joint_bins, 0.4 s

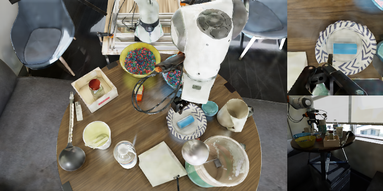R joints 4 12 8 -98 -1 116 -17, 640 122 113, 9 4 -100, -49 87 -1, 72. Camera 900 -31 719, -45 0 -89, 1 100 0

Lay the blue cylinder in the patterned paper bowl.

128 115 127 121 130 122 127 207
